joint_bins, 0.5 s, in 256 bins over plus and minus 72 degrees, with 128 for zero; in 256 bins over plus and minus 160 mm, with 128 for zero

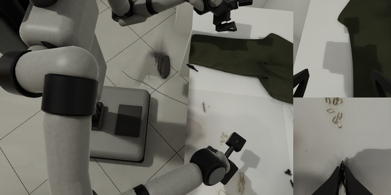R joints -26 65 -34 -116 21 52 -41, 490 -244 20, 19 28 -94, 82 -57 0, 8. L joints 6 21 7 -140 5 78 -4, 552 282 109, 77 14 -63, -1 -97 -23, 89. Torso joints 520. Base. Camera 270 -322 739, -4 36 -93, 100 10 0

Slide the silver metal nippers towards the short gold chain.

114 112 108 134 92 102 95 0 128 128 128 128 128 128 128 253 128 128 128 128
